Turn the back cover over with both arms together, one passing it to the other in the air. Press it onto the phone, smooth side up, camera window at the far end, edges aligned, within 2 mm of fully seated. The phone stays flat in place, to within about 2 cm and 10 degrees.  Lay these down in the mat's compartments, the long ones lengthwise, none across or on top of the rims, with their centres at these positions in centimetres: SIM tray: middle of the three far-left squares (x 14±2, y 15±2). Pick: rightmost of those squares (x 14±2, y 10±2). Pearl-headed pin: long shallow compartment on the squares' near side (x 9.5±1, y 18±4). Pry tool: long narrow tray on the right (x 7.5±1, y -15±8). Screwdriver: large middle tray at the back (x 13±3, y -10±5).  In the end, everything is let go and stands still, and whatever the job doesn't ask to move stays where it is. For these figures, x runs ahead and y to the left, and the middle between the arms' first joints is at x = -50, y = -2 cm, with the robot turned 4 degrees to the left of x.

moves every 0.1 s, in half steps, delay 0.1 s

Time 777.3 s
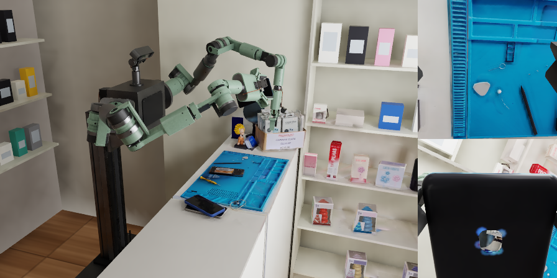C520 R555589624560519578526587459072e439611542 L579663721496600495472494404073e518564765

L512488519504494495500e489492498
L501498502
hold
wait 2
R503512510498498504500e508500504
R509550538495494514500e528504517
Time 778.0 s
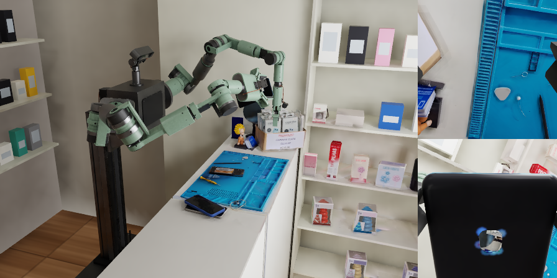C520 R555590624560520578526587458072e440611543 L582660726500600499476499403073e515562764

R514598578491490524500e550508532
R512642609484486535500e572510551
R503676633474484542500e590512572
R487698645466482548500e599510591
R468714643459482549500e599508608
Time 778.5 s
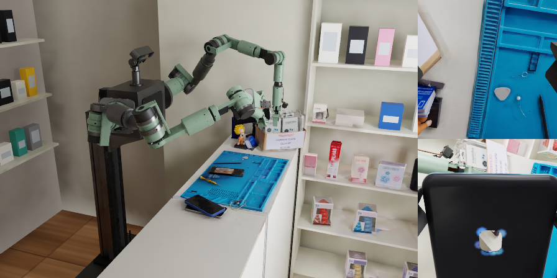C520 R556626650541548578503584446072e456614556 L582660726500600499476499403073e515562764

R448718633451486548500e595508621
R435708610443490544500e587504635
R432688582438490534500e575500642
R434660552437494526500e558498639
R443630531439498516500e543498633
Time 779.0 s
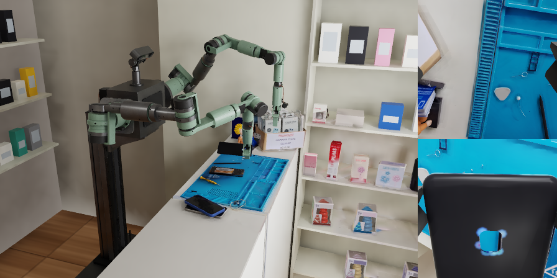C520 R543677676509587548482549415072e478615586 L582660726500600499476499403073e515562764

R455598514444500510500e529498621
R467568503452502504500e517498602
R479542499464500499500e510498576
R490520500480498497500e504498542
R496506501493500498500e501498514
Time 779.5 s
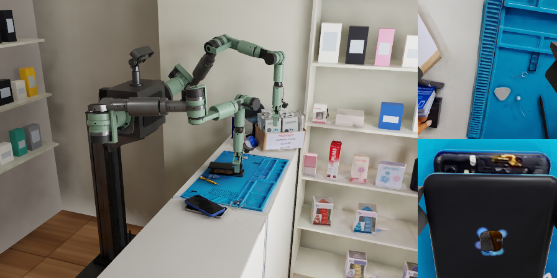C520 R532701679501600502478502402072e485614616 L582660726500600499476499403073e515562764

hold
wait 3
R503502500
R503504500
R502506499
R502506499
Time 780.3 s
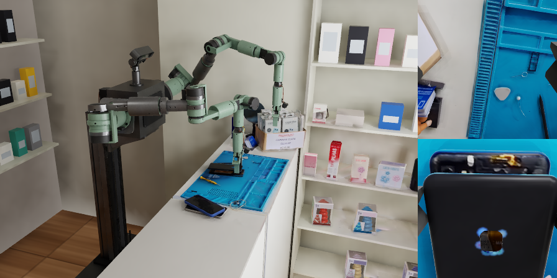C520 R532702679502600500478500403072e485614617 L582660726500600499476499403073e515562764

R500504500
R501504502
R503504500
R502504499
R502506499
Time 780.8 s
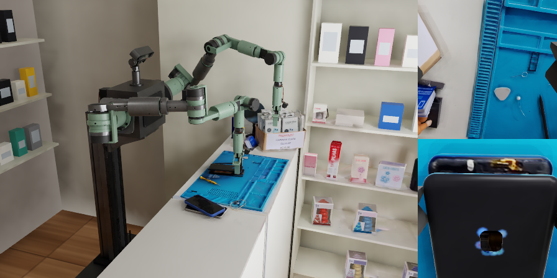C520 R533703679502600500478500403072e485615618 L582660726500600499476499403073e515562764

R500506500
R501504502
R503504500
hold
hold
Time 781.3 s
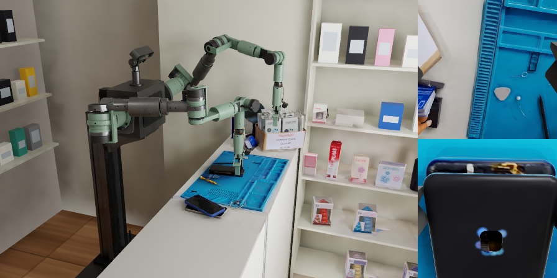C520 R533704679502600500478500403072e486616618 L582660726500600499476499403073e515562764

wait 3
R502502499
R503504500
R503506500
R503504500
R504504499
R504504499
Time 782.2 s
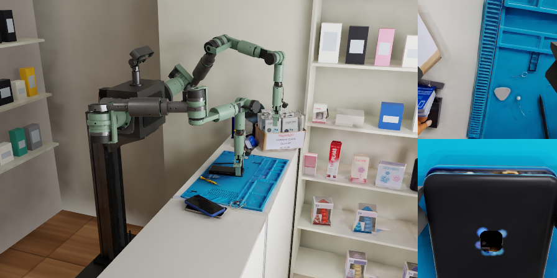C520 R534705679502600500478500403072e486616618 L582660726500600499476499403073e515562764

R503504500
hold
R502502499
R502504499
R500506500
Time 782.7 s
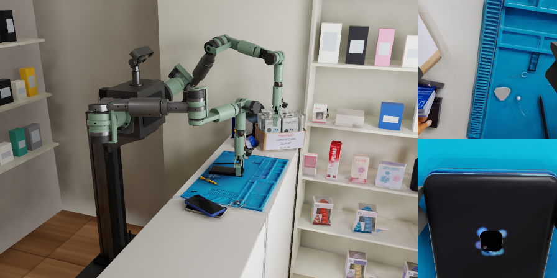C520 R534706679502600500478500403072e486617619 L582660726500600499476499403073e515562764

R500506500
R500504500
R500504500
R502504499
R502504499
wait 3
R500498500
R500496500
R500498497500500500514
hold
hold
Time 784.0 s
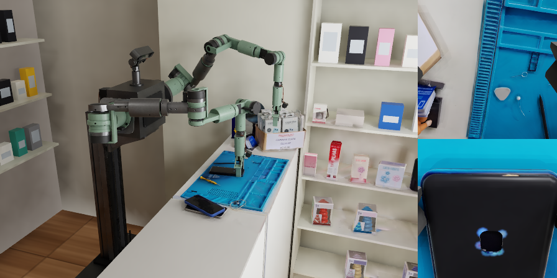C520 R534707679502600500478500402073e486617619 L582660726500600499476499403073e515562764

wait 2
R500494500
R500486500
R500480500
R500476500
R500474500
R500472500
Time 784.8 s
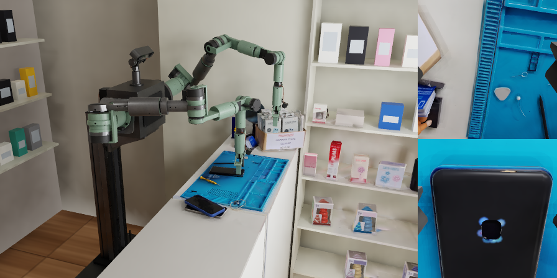C520 R534702679502600499478500403073e486615619 L582660726500600499476499403073e515562764

R500484500
R500496500
hold
hold
R492498506e500494500
R467492520500498497500e497480492
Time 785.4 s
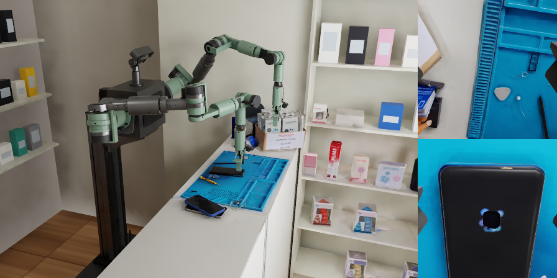C520 R534699679502600499478500402073e485612618 L582660726500600499476499403073e515562764

R437492526e494464482
R414496523e490456477
R412502509500500503500e490458477
R437502500e494472485
R476500498e498488494
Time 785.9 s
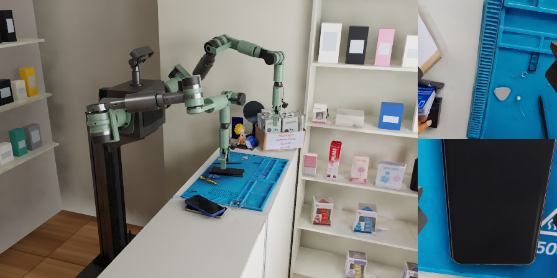C520 R515699684502600500478500402073e484604615 L582660726500600499476499403073e515562764

hold
hold
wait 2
R500504500500500500495
R500508500500500500495
R500510500500500500495
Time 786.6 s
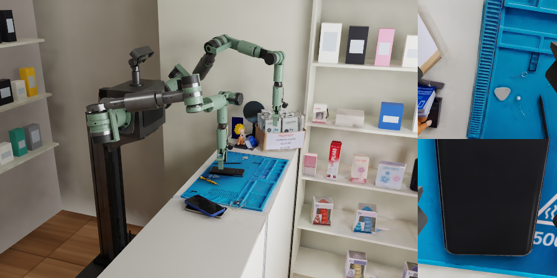C520 R514699684502600500479500402071e483603614 L582660726500600499476499403073e515562764

R500508500500500500490
R500508500500500500490
R500508500500500500490
R500506500500500500490
R500506500500500500490
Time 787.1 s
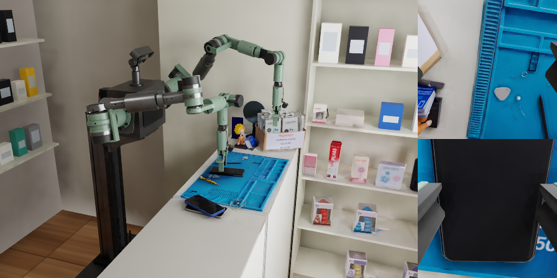C520 R514701683502600500478500402056e483604613 L582660726500600499476499403073e515562764

R500506500500500500490
R500506500
hold
R500502500
R500504500
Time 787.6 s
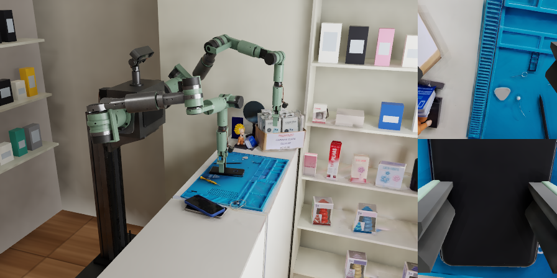C520 R514702683502600500478500402045e484605613 L582660726500600499476499403073e515562764

R500506500
R500506500
R501506502
R501504502
R500504500
R500506500
R500508500
R500506500
R501506502
R501506502
R500506500
R500506500
R500506500
R501506502
R501506502
R500506500
R500506500
R500506500
R500506500
R501506502
R500496500
R500486500
R500478500500500500517
R500474500500500500517
R500470500500500500513
R500470500
R501484502
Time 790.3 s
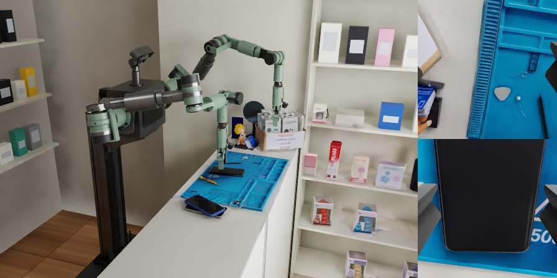C520 R514697683502600499478500402061e483602614 L582660726500600499476499403073e515562764

R500488500
R500484500
R500490500
hold
hold
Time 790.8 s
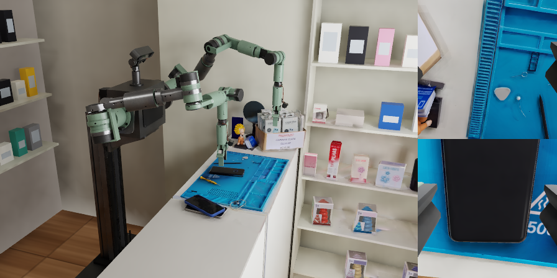C520 R514694683502600500478500402061e483601615 L582660726500600499476499403073e515562764

hold
R509500516500496500500e503506518
R523502553499484498500e511526554
R529508591499472498500e513546590
R520514605501468502500e508554607
R503520596501474504500e502552599
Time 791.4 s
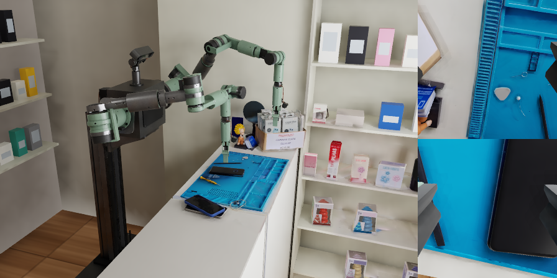C520 R519694697503600500493500400061e484606626 L582660726500600499476499403073e515562764

R494516562498484504500e498536570
R494508525500494503500e499514528
R498502507
hold
hold
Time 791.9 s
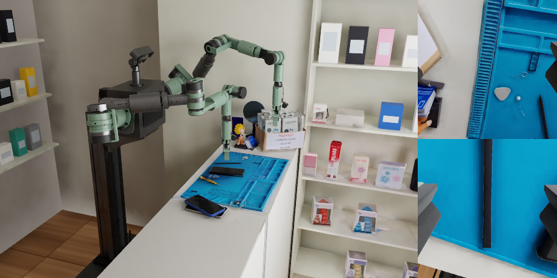C520 R519697707501600499504499400061e484613639 L582660726500600499476499403073e515562764

hold
R502504499500500500495
R503510500500500500495
R501512502500500500495
R498510501500500500492
R498510501500500500492
R500510500500500500492
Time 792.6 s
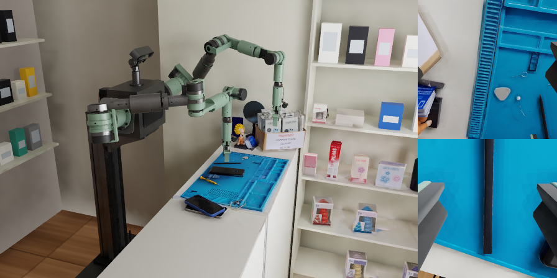C520 R519699708500600500503500400054e484614639 L582660726500600499476499403073e515562764

R500510500500502500492
R501508502500502500492
R500510503500500500492
R498512501500500500492
R499510498500500500492
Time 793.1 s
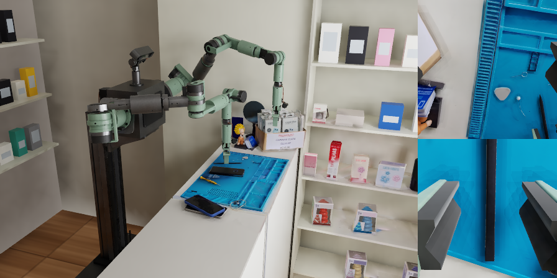C520 R519702708500600500503500400036e485615639 L582660726500600499476499403073e515562764

R500510500500500500492
R500508500500500500492
R500508500500500500492
R498506501500500500492
R498504501500500500495
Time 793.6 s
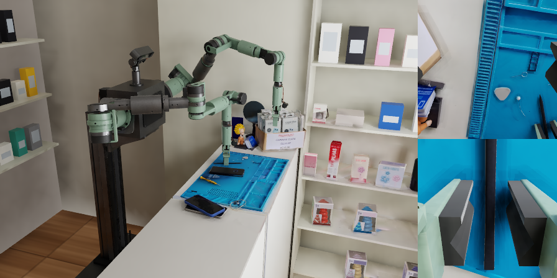C520 R519704708500600500503500400020e485617639 L582660726500600499476499403073e515562764

R500502500500500500492
R500500500500500500492
R500500500500500500493
R500500500500500500495
R501500502500500500495
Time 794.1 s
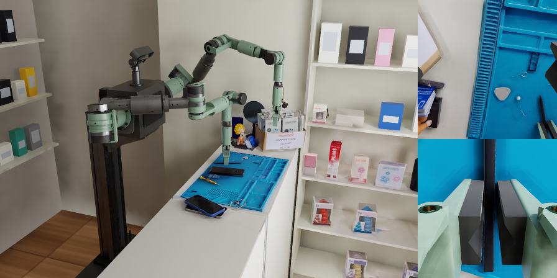C520 R519704708500600500503500400007e485617639 L582660726500600499476499403073e515562764

R500500500500500500495
R500500500500500500495
R500500500500500500495
R500500500500500500495
R500490500500500500506
R500480500
R500476500
R500472500
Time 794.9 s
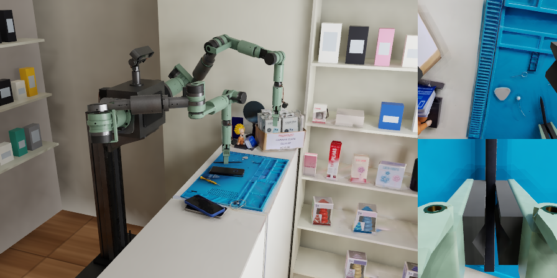C520 R519703708500600500503500400005e485616639 L582660726500600499476499403073e515562764

R500472500
R500472500
R500484500
R500494500
hold
